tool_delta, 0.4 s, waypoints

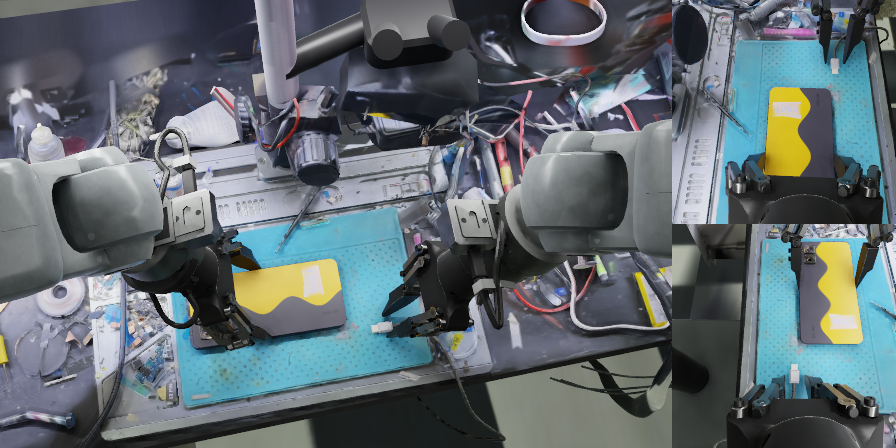R 58 940 299, -45 89 -9, -19 0 98, 24. L -79 941 321, 41 91 7, 18 0 -98, 77. Camera 955, 0 92 40, 100 0 0

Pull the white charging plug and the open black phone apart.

R499496447500500500501 L501473501500500500512
